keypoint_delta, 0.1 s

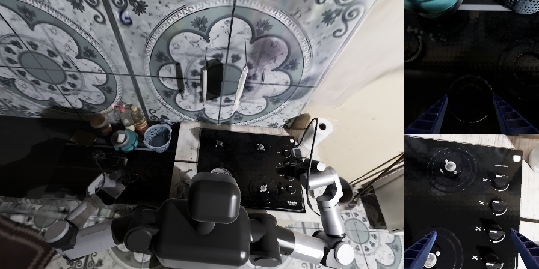R 451 1021 419, -5 82 58, 100 0 8, 103. L -402 1190 433, 1 85 53, 100 0 -3, 66. Camera 1267, 1 86 51, 100 -1 0

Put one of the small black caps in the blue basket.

R500500500500500500500501500 L544466524480491516512491510
